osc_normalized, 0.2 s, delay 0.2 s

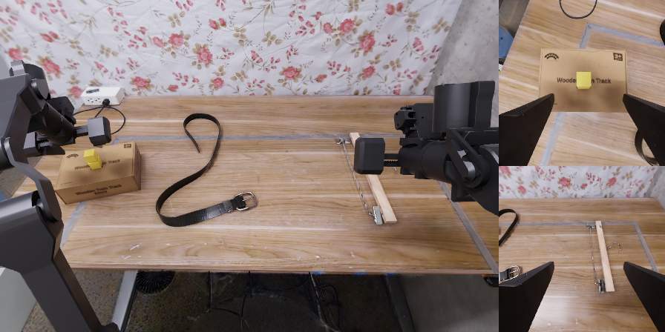R 342 -241 258, 77 0 -64, -1 -100 -2, 86. L 462 459 165, 42 11 -90, 26 -96 1, 86. Camera -45 27 636, 68 1 -73, 1 -100 -1

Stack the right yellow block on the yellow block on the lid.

[0.000, 0.000, 0.000, 0.000, 0.000, 0.000, -1.00, -0.136, -0.086, 0.066, 0.028, -0.090, -0.002, -1.00]
